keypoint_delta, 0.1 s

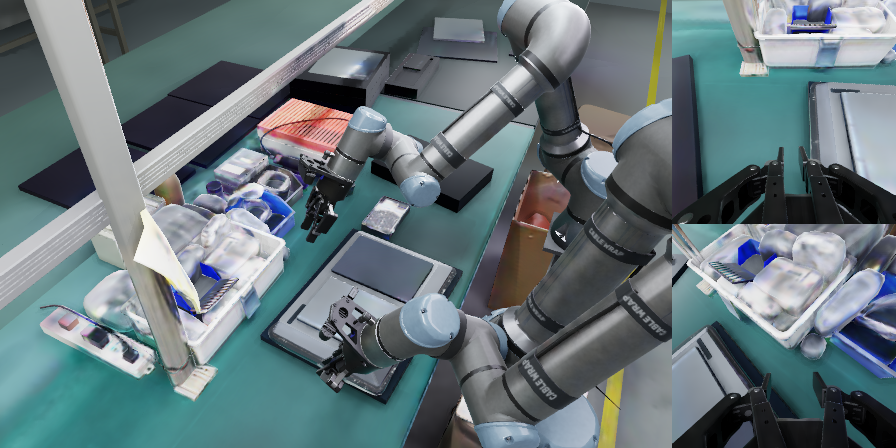R -73 834 931, -46 85 -26, -26 15 95, 55. L -24 841 558, -52 81 27, 46 0 89, 22. Camera 936, 0 66 76, 100 1 0

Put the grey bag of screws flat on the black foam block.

R480511537504509510481487514 L500500500502500504498500496
